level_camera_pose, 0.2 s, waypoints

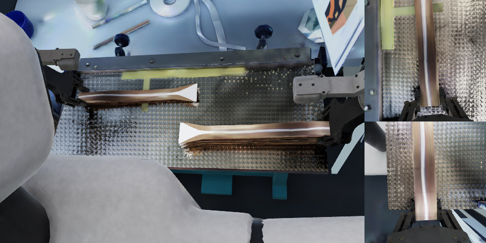R 149 689 288, -42 91 4, 8 0 100, 32. L -414 699 445, 42 90 -4, -5 -2 -100, 32. Camera 726, -19 88 44, 98 21 0
R537672322458591504508500600032 L397675361542590496495498400032

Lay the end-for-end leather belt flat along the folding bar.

R537672322458591504508500600052 L397675368542591497493500400018
